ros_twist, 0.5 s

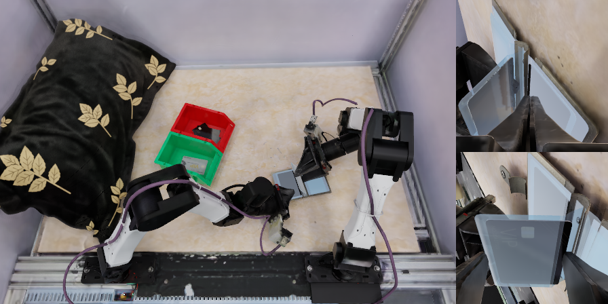R 271 -218 48, -16 87 -47, 12 -46 -88, 59. L 215 -186 27, 18 -85 -49, -14 47 -87, 0. Camera -161 -34 953, 49 4 -87, 0 -100 -4

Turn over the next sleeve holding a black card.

right_twist: {linear: {x: 0.000, y: -0.001, z: 0.001}, angular: {x: 0.00, y: 0.00, z: 0.00}}
right_gripper: {position: 0.054}
left_twist: {linear: {x: -0.001, y: -0.002, z: -0.002}, angular: {x: 0.00, y: 0.02, z: 0.01}}
left_gripper: {position: 0.000}
